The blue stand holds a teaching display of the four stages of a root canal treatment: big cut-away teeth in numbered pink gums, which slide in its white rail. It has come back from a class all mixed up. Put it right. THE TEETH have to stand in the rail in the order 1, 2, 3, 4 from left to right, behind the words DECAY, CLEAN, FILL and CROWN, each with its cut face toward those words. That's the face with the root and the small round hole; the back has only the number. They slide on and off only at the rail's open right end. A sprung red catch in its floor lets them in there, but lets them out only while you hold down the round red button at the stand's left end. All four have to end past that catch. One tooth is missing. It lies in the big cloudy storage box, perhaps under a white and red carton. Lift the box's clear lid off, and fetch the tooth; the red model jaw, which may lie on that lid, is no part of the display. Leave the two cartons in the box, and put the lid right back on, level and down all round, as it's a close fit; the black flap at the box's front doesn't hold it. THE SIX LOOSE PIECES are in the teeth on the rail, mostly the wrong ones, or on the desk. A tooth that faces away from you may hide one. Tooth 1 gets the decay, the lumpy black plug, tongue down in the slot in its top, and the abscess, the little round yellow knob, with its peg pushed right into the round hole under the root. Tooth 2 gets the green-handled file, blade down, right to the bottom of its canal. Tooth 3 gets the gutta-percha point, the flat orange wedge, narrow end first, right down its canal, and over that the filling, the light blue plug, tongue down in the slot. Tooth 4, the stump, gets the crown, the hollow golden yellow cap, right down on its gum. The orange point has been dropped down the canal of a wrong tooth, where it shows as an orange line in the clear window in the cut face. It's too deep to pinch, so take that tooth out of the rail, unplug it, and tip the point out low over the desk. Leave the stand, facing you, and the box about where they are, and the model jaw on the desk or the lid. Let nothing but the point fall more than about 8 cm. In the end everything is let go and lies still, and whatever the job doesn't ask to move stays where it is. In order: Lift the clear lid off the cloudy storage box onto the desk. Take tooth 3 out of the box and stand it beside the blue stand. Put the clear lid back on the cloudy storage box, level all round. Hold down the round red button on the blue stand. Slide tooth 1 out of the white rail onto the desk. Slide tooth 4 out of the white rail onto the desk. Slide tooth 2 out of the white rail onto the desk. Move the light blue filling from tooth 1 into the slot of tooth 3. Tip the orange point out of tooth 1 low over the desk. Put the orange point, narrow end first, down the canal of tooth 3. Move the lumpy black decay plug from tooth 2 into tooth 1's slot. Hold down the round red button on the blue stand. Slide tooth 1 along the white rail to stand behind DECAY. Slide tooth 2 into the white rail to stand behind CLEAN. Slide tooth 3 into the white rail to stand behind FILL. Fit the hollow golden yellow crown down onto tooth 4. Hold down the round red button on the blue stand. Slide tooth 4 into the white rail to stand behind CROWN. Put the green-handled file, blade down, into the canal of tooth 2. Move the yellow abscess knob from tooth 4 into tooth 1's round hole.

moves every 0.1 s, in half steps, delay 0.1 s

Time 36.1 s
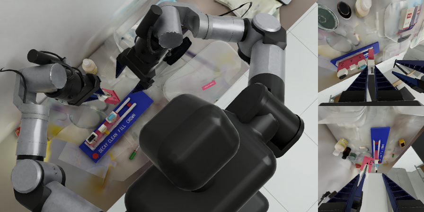C579 R472815328457585469575514435067e569764348 L449822320534594507580468550018e426747254

R523532508524474509500 L477556504500524527490
R526532508524474509500 L480552504500524527490
R528530505524472506500 L477546504498524528490
R528528505524472506500 L479542502497524527490
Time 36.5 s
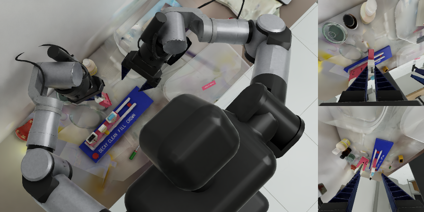C579 R477822330458588477585529455065e573764347 L445833321515599502593485535018e431749260

R530524503524474506500 L477536504497524524490e528514523
R533524503524474506500 L476534502497524524490e528516520
R533520500524472506495 L489534500498514514490
R535520500524472506495e532500489 L496534499499506507490
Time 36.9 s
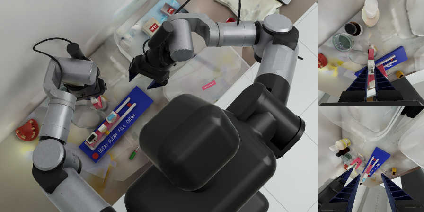C579 R484826331458589485590539480062e578763346 L441839322502600499597499523018e436751263

R521512498513484504500e519504491 L497522497
R518508498511488502500 L500512497
R520508502516482504500 L500508500
R524510498514482502500 L501508499
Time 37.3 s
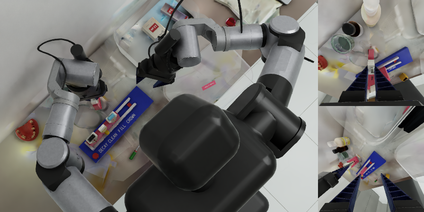C579 R488829331458590489591542493061e582762345 L440841322501600499597499522018e437752263

R513506498509492503500 L501506499
R508504497507492501500 L501504499499502501516
R510504498507490501500 L501504499500502500516
R511504500507492501500 L500502500500502500513
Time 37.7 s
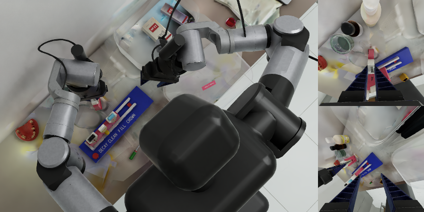C579 R490830332457590492590543502061e585761345 L441841322501600499598499522031e437752264

R510504498507492501500
R511502497507492501500
R510502498506492503500
R510504498506492503500
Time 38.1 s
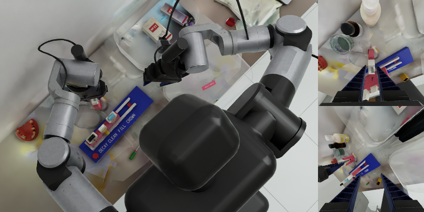C579 R492831332457590495590543509061e587760345 L441842322501600499598499522033e437752264

R506502497
R501500496
hold
hold
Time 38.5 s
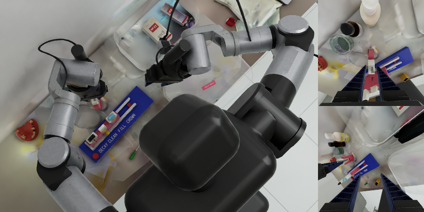C579 R493831332457590496589544512061e588759344 L441842322501600499598499521033e437751263

R514504499510490501500 L500472500
R528510499520480502500 L500442500
R525508496516484501500 L500446506
R527508495516482501495 L520458502508496494500
R532508497523476502495 L539456496514492488500
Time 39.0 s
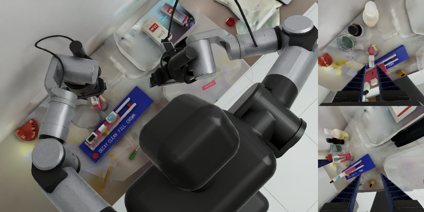C579 R498833333456590503586542529059e592757343 L442832321502600500597498523033e432749260

R541512494524474501495 L558466494522490482509
R538510494526474502500 L575480493526490478508
R525506493516484501500 L549492491515494487500
R525506491514484499500 L549494494515494484506
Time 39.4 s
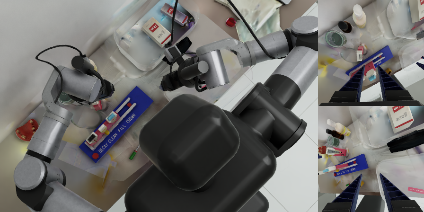C579 R505835332454588510580536549054e598754341 L453828320513598515594483529040e424750250

R530506497523478499500 L564492496522490479506
R527508492514486499500 L545496490515494487500e489532459
R525506491514486499500 L551496490515494484506e494536459
R534506496523480499500 L566496493520488478505
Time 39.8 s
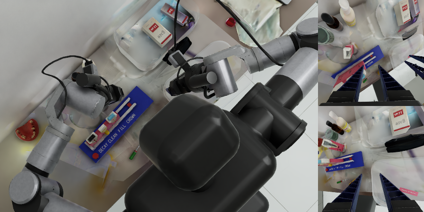C579 R510836333452586517573527563054e602752338 L463827320523593529589468532048e422755242

R527506492515486498500 L546500491514494485500
R525506491515486498500 L549500491513496483506
R531504496524480498500 L559498495520490478506
R528506490514486497500 L546502488513494483500
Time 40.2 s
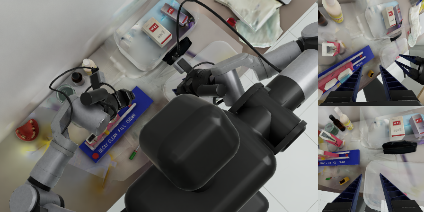C579 R516837333451583525564515576054e606750335 L475827319533584542582452532056e421762234

R526506489514486497495 L549502488513494483506
R531504496524480498495 L561502493519490477505
R528506490514488497500 L549504488511494483500
R528506490514488497500e523498472 L546508488511494483505
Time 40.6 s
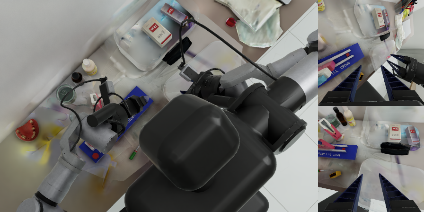C579 R522838332450581530556504583050e610749331 L485828317541575552573439531061e424770225

R531502496525482496500e528496464 L561506493520492475505e535556445
R527506492515488498500 L550510487512496481500e530546456
R528508490515488495500 L546510491511494480500
R534504496527484495500 L558508496519492474500
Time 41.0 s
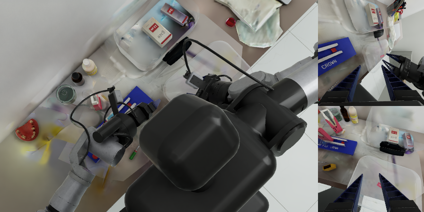C579 R526837332447576537546489588050e615748326 L495828317548561562562426525065e429778216

R529508492515490495500 L543516488509494481500
R532510492515490495500 L542522490509496481500
R534502496527484495500 L556522495517494475500
R529508489514490494500 L542526487508494483500
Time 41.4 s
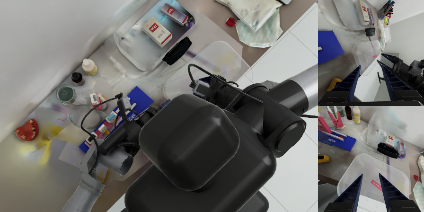C579 R532838332445571544536472589050e618748321 L506832315555545571548414518065e434783212

R529508492517490494500 L534532490509496481500
R534502496530484495500 L542530498515498475500
R531510490517492494500 L519542491505496486500
R531508493515492492500 L503526494
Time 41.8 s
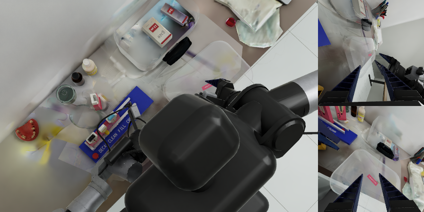C579 R538839330444566550528459587050e621747315 L513838314558532575535407512065e434782217

R534502496527486492500 L500512497501500499500
R548508490531486490500 L501500501e495494514
R548508490532486489500e514506456
R546508488532486489500
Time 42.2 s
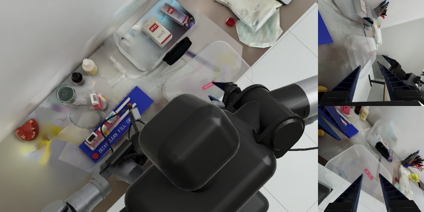C579 R545838329441557557516439578050e622748309 L513839314558531575535407512065e433781220

R546506491532488489500
R545506490532488486500
R543506488532488486500
R543506488533490487500
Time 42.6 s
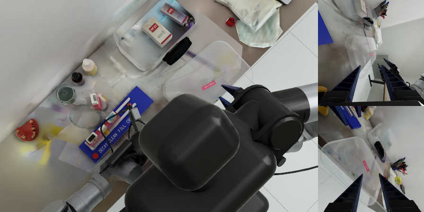C579 R553838328439547564504421561050e623751301 L513839314558531575534407512065e433781220

R543504488533490487500
R543504486533490485500
R543504486533492485500
R540504483533492485500
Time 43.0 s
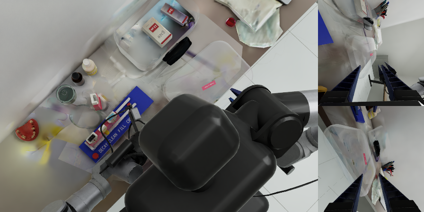C579 R561838325438535570492408539050e622756294 L513839314558531575534407512065e433781220

R540504483532492483500
R528532488521496489500
R514554494511498494500
R503544500506498497500
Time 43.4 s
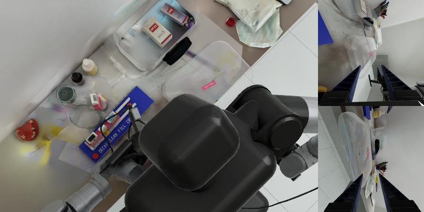C579 R567844322438528573484404523050e619763288 L513839314558531575534407512065e433781220

R503536503
R501532501
R499528501
R499524501
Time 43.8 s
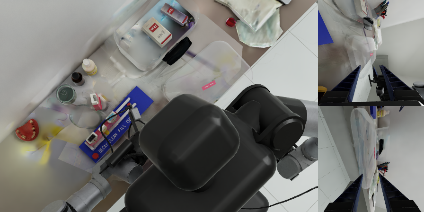C579 R568851322438528573483404522050e615770286 L513839314558531575534407512065e433781220

R499518501
R499514501
R497512500
R496512502
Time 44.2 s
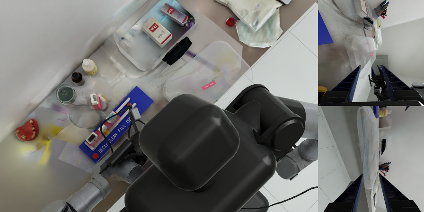C579 R568854322438528573482404522050e613773285 L513839314558531575534407512065e433781220

R499510501
R499508501
R499506501
R496506502
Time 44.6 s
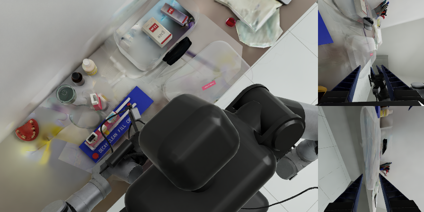C579 R568856322438528573482404522050e611774284 L513839314558531575534407512065e433781220

R497504500
hold
hold
hold
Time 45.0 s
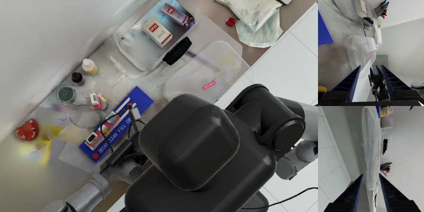C579 R567856322438528573483404522050e610775285 L513839314558531575534407512065e433781220

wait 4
R481508523
R463516545
R470508538
R488502519503500500492
R496504510501500499492
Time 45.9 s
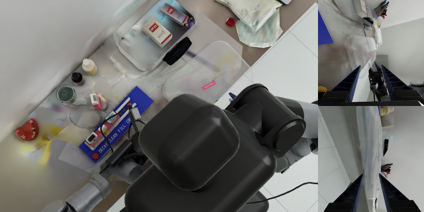C579 R562858329438527573483404521044e609777287 L513839314558531575534407512065e433781220

R496504507500500500460
R500502503500500500460
R501502501500500500470
R501502501499500499470
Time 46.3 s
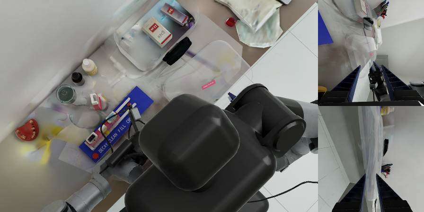C579 R562858329437527573483404521031e609777287 L513839314558531575534407512065e433781220

R500502500499500499470
R501492499
R504482498
R501458501
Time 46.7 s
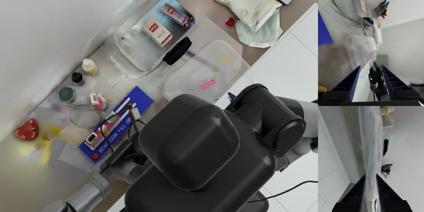C579 R561857329437527573483404521030e611774289 L513839314558531575534407512065e433781220

R497440506
R493434510494502497471
R489436512490502493473
R482434516483500487474
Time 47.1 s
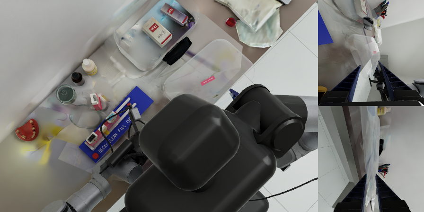C579 R561845331439532572479405525026e619763294 L513839314558531575534407512065e433781220

R479438519474500481475
R485460510483500489490
R483466509486500492490
R485466513483500487490
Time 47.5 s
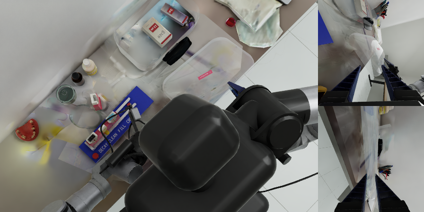C579 R558836335443548567469412536025e624748302 L513839314558531575534407512065e433781221

R485466513483500489490
R489480503490500496490 L506504508
R494492497 L512506514
L512508517
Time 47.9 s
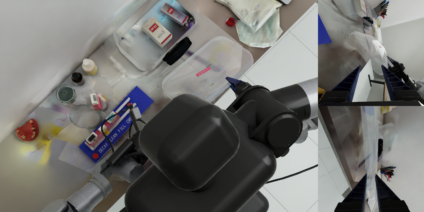C579 R556832336446556563465417543025e625740308 L515839315558531575534407512065e434782221

L506508514
L503506511
L502506510
L505504510
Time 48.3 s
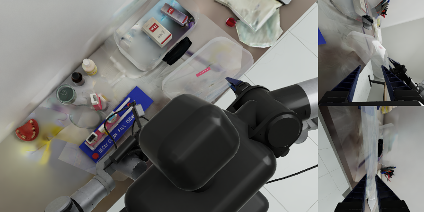C579 R556832336446556563465417543025e625740308 L516840317558531575534407512065e436783223

L505504510
L503506508
L500506506
L499502504499500501460
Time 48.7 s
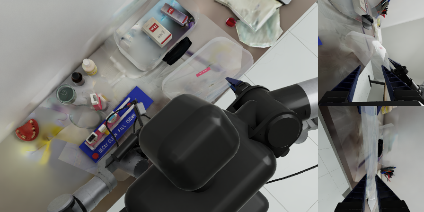C579 R556832336446556563465417543025e625740308 L517841319558531575534407512065e437784225

L499502501500500500460
L500500500500500500460
L501504499499500501460
L501504499499500501460
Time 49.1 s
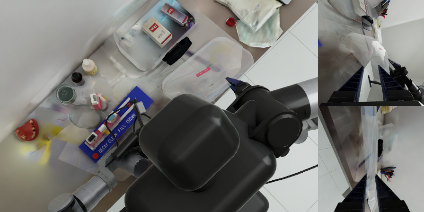C579 R556832336446556563464417543025e625740308 L517840319558531576534407512044e437784225

L500504497500500500460
L500504497
L500504497
hold
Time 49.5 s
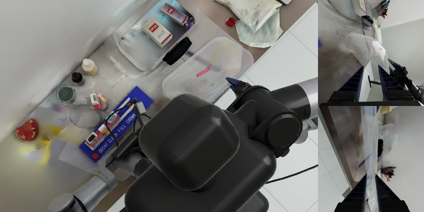C579 R556832336446556563464417543025e625740308 L517841319558531576534407512044e438784223

hold
R507486493 L507490490
R514474485501500501490 L513476483
R515448481512500508490 L512446481509500508490
R515428481520500516490 L509420484518500516490
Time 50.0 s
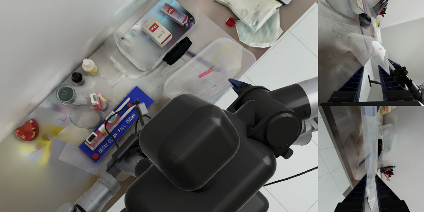C579 R559826333445553565467415541025e625737307 L519834317557530576537407509044e443788215

R507430487520500516490 L503420491520498516490
R500434494520500516490 L496424499519498515490
R479450516515500514490 L477444519513500512490
R460468537510500510490 L459462536509500508490
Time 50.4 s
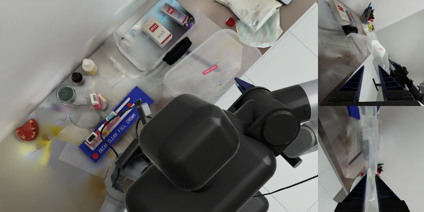C579 R559814332440538571476408530025e626735305 L519820317554526580547412497044e452793203

R458474540509500508490 L458472537509498508490
R459486541506498505490 L459486538504498504490
R452494551 L455496546501498501490
R448492556503496503490 L451496550503496503490
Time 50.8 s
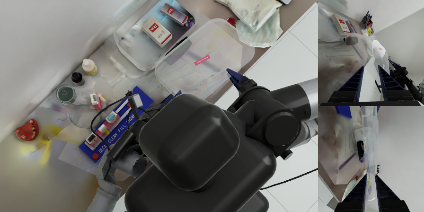C579 R550811341438534571479406526025e625737308 L510817326553525581549413495044e446791209

R450494554 L452496548
R448494556503496503490 L449498549503496503490
R447494557503496503490 L451498550e469478542
R448496556 L451500550501496501490
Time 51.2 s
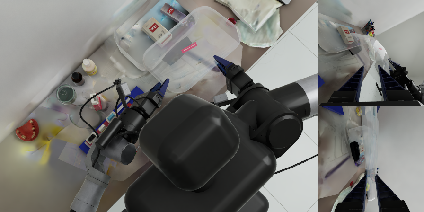C579 R540811352436533570479406525025e623740314 L500816335550525583550413496044e439786218

R450494557503496503490 L451498550
R448494556503496503490 L451498550501496501490
R450494557e488524516 L451500550
R450496557504496501490e486526515 L451500550503496503490
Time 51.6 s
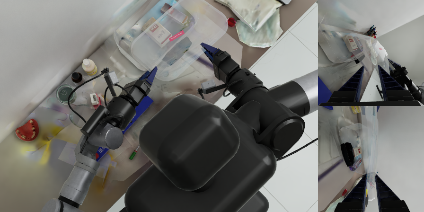C579 R530812363435533568478405524025e620744319 L491817345549525584550413497044e435782226

R450494557503496503490 L451498550
R451496556 L452500548501496501490
R457494550503498503490 L458500543
R463494542503496503490 L465500535501496501490
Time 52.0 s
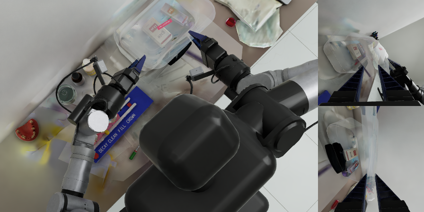C579 R521812373433532567479405524025e617748323 L482817355547524585551414496044e439783232

R470494535 L471500528
R477494528 L478500523
R482500522 L484506518
R487506517 L486510512500498500490
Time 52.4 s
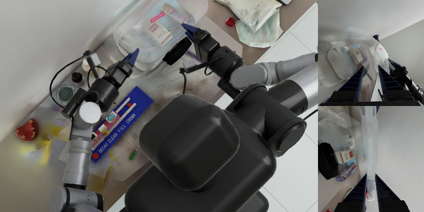C579 R516813378432531566479405523025e614751325 L477817360546524586551414497044e442784236

R488508513 L489512509
R492504512 L492510509
R492502512 L493508507
R492502512 L493508507499498501490
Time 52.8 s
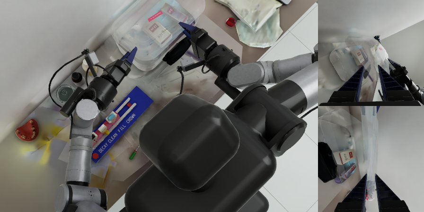C579 R515815379432531566478405523025e613753325 L476819361546524586551414497044e443784238

R492502512 L493506507
R493502510 L495506506
R495500506 L494506503
R495498506503498500490 L496504504
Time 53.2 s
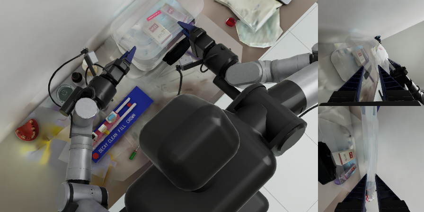C579 R514816380432531566479405523025e612755326 L475820362545525586551414498044e444784239

R495496506 L497502503
R496496504 L496500502
R497494503 L496500502
R497494503
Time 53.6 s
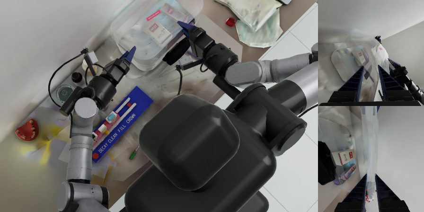C579 R514816381431531566478405522025e612756325 L475820362545524586551414498043e445784239

R497496503
R497496503
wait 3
R494514500 L494516497501498501490
R489528498 L490532496501496501490
R494538495 L495542493
R499532499 L498538496
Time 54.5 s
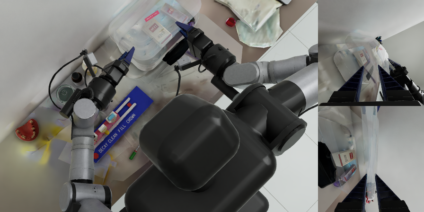C579 R512821381431530566478405521025e610759324 L474825362544524587552415497043e447786240

R499522499 L500528497
R499514499 L498520496
R504506493 L504510493
R510504490 L511508488
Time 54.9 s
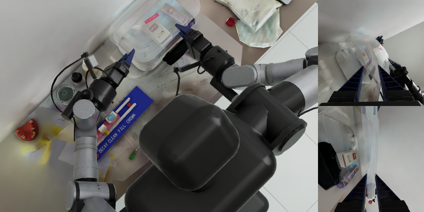C579 R512823381431530566478405521025e610761323 L474827361543524587552414498044e449787240

R508502491 L512502490499500499516
R504502496 L511496494499500499516e483494492
R503502497 L499488475500500500514e466494472
R504504496 L486478457
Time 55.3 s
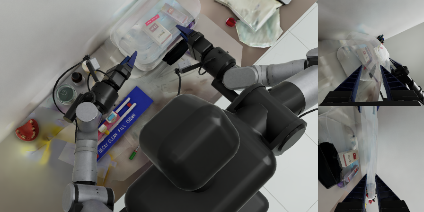C579 R513822380431530566478404520025e610762322 L475828358543525587553415498058e447787236

R508522491505500510490 L485482469
R515540487512500517490 L497486492
R524558486512502514490 L501492501
R522556488513502512490 L497492503
